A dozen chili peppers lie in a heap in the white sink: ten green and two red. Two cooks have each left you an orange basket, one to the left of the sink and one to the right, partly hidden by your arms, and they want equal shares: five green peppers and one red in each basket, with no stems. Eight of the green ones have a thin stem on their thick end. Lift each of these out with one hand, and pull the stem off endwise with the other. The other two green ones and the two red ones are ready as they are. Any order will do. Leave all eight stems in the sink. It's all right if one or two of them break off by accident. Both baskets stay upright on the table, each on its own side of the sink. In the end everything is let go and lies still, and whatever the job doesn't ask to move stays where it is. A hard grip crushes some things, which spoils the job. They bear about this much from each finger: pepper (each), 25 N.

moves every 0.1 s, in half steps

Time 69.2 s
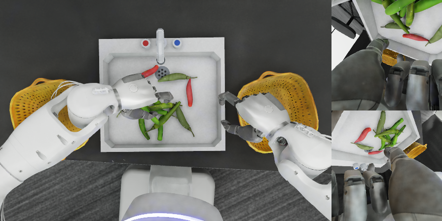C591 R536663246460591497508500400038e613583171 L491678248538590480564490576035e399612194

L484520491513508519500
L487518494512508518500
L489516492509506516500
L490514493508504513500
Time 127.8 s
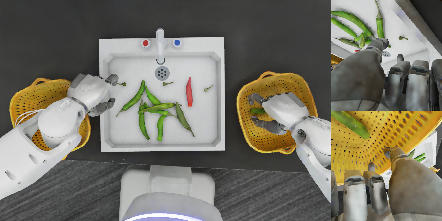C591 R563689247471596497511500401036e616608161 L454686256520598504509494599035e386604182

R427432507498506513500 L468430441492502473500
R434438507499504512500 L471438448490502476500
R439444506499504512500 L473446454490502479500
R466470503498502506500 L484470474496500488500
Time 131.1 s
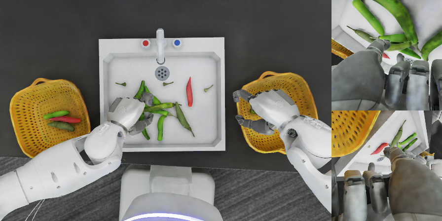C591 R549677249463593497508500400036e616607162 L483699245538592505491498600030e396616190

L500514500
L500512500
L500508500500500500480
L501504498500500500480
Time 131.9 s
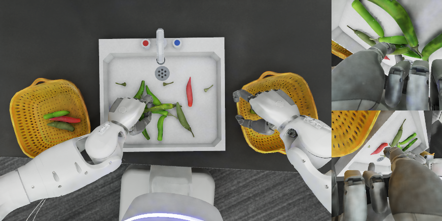C591 R549677249463593497508500400036e616607162 L483698245539592505491498600007e396616190

L478440514512498489500
L460428523520496482500e455468464
L452434527518496481500e457470460
L454440527517496483500
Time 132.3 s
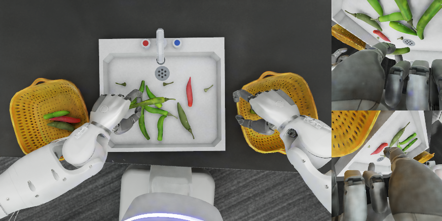C591 R549677249463593497508500400036e616607162 L476684249550585517488487599007e388610183

L474468513510498490500
L492492504
hold
hold
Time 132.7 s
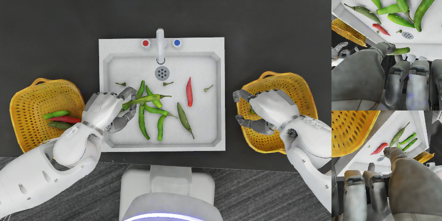C591 R549677249463593497508500400036e616607163 L474682250552583519487485598007e386610181

hold
R487504505e496506509
R450514519500502503500e482520533
R405526531e463534564
R367528537e443540585
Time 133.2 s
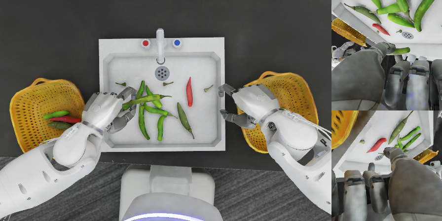C591 R535681253462593497507500400036e610612172 L474682250552583519487485598007e386610181

R343526532e425538594
R339520521501498498500e415528594
R356514511502498494500e415518580
R383508504502498494500e425510562
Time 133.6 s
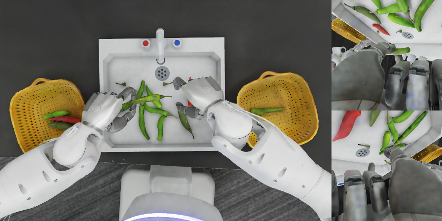C591 R504685257465594498507500400036e594617189 L474682250552583519487485598007e386610181

R428504498e453502536
R474500499e482500512
hold
hold
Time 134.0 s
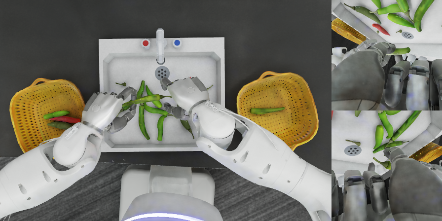C591 R498685257465594498508500400036e589617193 L474682250552583519487485598007e386610181

hold
hold
R500496500498508499476
R500494500497516498476
R498496499498508499491
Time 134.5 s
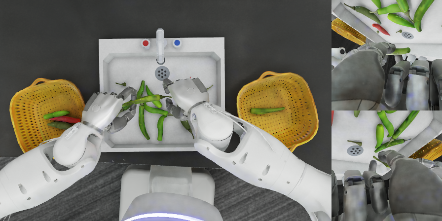C591 R499685257466594499501499400013e589618193 L474682250552583519487485598007e386610181

R498500499500500500494
R500500500500500500492
hold
R500500500500500500506
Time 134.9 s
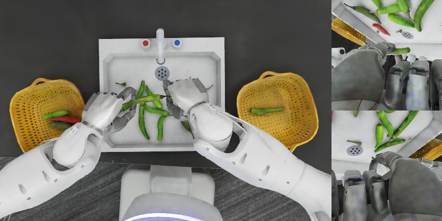C591 R499685257466594499501499400002e589618193 L474682251552583519488485598007e386610181

R500500500500500500506
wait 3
R503500500
R504502501
R506502502
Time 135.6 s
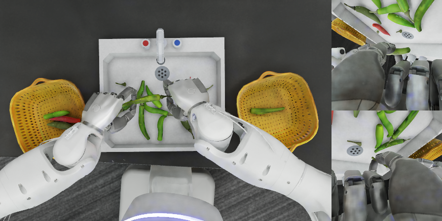C591 R499685257466594499501499400002e589618193 L474682250552583519488485598007e386610181

R507502500
R510502500 L497500500
R507502500 L496500499
R506502499 L493498500
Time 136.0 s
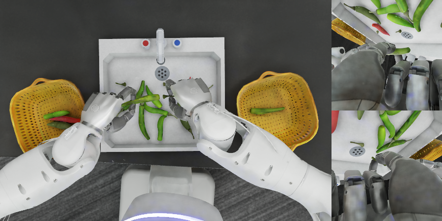C591 R501685257466594499501499400002e590617192 L473682251552583519487485598007e386610180

R506502499 L493498500
R507502500 L493498500
R507500500 L494498498
R503500500e503490502 L497500500
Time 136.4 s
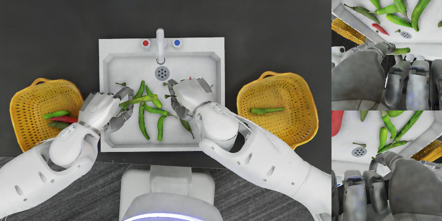C591 R502685257467594499501499400002e591617192 L471681251552583520487485598007e385609179

Re499490504
hold
hold
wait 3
L494500501500500503500e498496499
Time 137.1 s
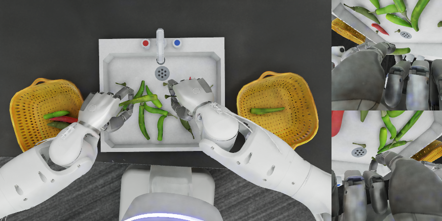C591 R502685257466594499501499400002e591616192 L471681251552583519488485598007e385609179

L481498503503500507500e495490497
L462496510505502511500e491480491
L443496516507502515500e488472486
L424492518508502520500e484464481
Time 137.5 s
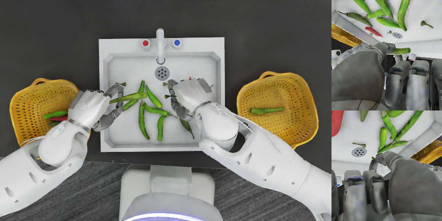C591 R502685257466594499501499400002e591616192 L462681253544587522491480598007e383604177

L410490517507502522500e481460475
L398486517507502522500e480460466
L390482514507500522500e479462461
L387482509507498522500e480466455
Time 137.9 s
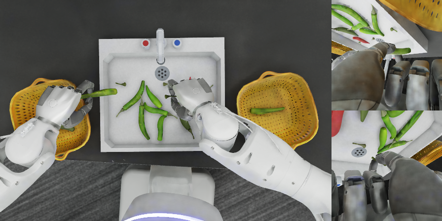C591 R502685257466594499501499400002e591616192 L439678255529592525496475597007e379596169

L384484502505496521500e481472450
L390486494500496517500e481480447
L399488488500496514500e483488447
L409492483499496512500e485496448
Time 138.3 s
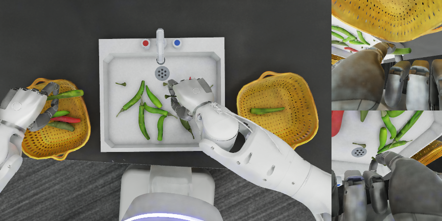C591 R502685257466594499501499400002e591616192 L416676253516595526496474597007e375592159

L423498478497498508500e487504452
L441500480498498503500e490510459
L453506480497498500500e491516464
L468510480496500499500e495518469
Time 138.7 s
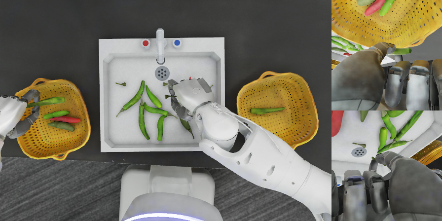C591 R502685257466594499501499400002e591616192 L404678248514596523496477597007e373594150

L480510483e494518477
L488510486498500499500e497516483
L493506493498502499500e498512489
L496502495e499508494
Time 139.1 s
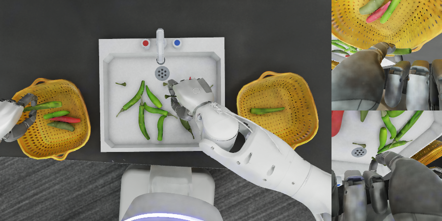C591 R502685257466594499501499400002e591616192 L401679245514597521497479598007e372597147

Le500502497
hold
hold
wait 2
R517508493502494494500e509494497
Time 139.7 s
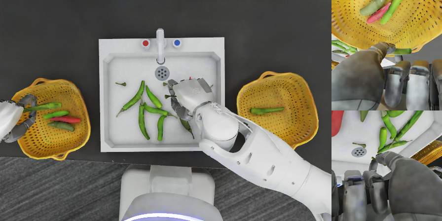C591 R502686257467594499502499400002e592615192 L401679245514597521497479598007e372597146

R558524470507480473500e528476488
R606538450510470454500e545458478
R631540438509466445500e552450471
R624532441506470450500e546454469
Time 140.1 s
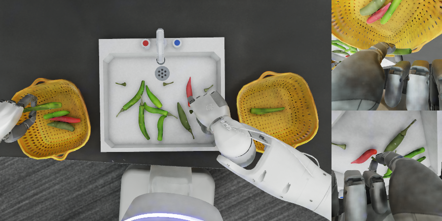C591 R524693246500600501525501403002e600608188 L401679245514597521497479598007e372597146

R585520459503482468500e530470477
R534506487501494488500e512488489
R506500499
hold
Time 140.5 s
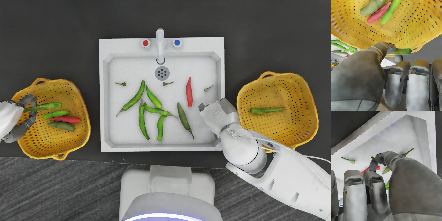C591 R531694242509600502530499405002e603605185 L401679245514597521497479598007e372598146

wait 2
R503506500 L500512500498496499500
R504512501504500498500 L500524500498494499500
R503514500 L501532496500494500500
R503514500504502498500 L501530496500492500500
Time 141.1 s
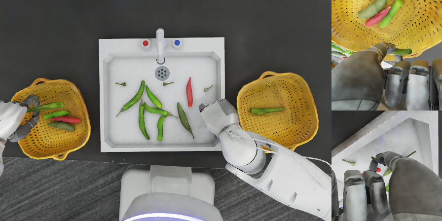C591 R532697242510599504530500404002e602606185 L401684245513597522493479598007e372608142

R502508501 L500516497e507556476
R500508500 L500516500e510556478
R503510500502502497500 L501528496498494499500
R503508500 L501516498
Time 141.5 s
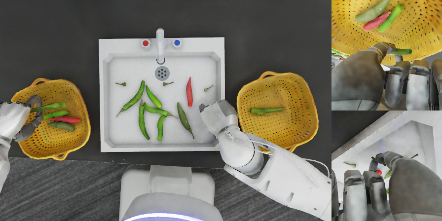C591 R532698242512599505528501404002e602607185 L401688245513597522490479597007e374618139

R501508498 L500516497
R503512500503500500500e500518493 L500524497500496500500e511538488
R503514500504502498500e500520493 L501528498500492500500e514542488
R504516498502502497500 L501530498500492500500
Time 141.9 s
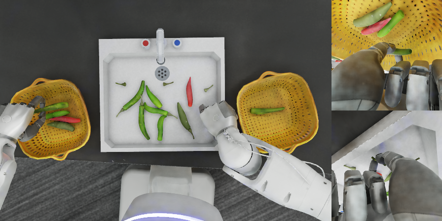C591 R533701242513599506528503404002e602609185 L401693244512597522486479597007e375624138

R503512500504500498500 L500528497500494500500
R503512500504502498500 L500526497500494500500
R502508501501502498536 L500514500500496500531
R500504500500500500536 L500504500500498500531
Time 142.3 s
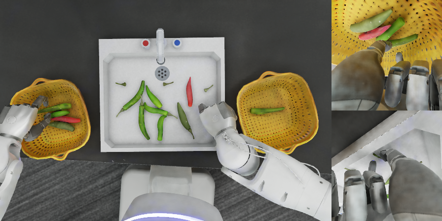C591 R533703242514599508527504404026e601611185 L401697244511597523483479596028e377627137

R500500500500500500516 L500502500500500500514
hold
hold
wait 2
R502476501499502504500 L504474501
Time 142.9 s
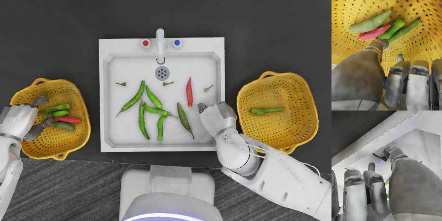C591 R533702242514599508527504404036e602610184 L402696244511597523483479596035e376626137

R502450504498504510500 L510450500
R508446510495508521500e531486466 L518448498
R511450512494510530500e532490461 L528454498
R514454515493512531500 L533454498
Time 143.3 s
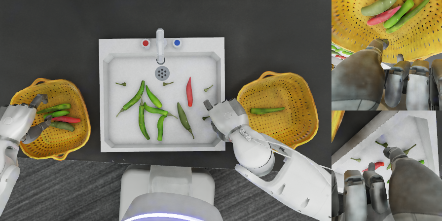C591 R534691244497600503520504402036e608607178 L407685244511597523483479596035e374620137

R513452519493512531500 L537454499
R513452519493510531500 L537454499
R513454519493510531500 L537454499e492464514
R513454519493512531500 L539454500e491454520
